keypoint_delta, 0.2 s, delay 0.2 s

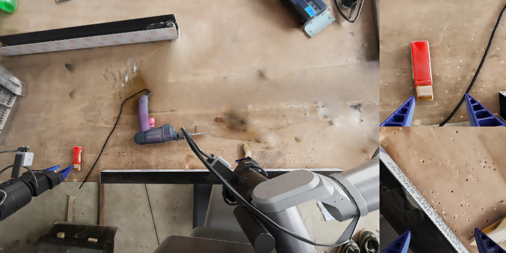R 23 620 -104, -32 93 14, 59 8 80, 67. L -586 595 -106, 0 93 36, 100 0 -1, 55. Camera 703, -18 98 6, 98 18 0

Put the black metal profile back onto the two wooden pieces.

R495497494496497483479496506 L506489498504501497495500498
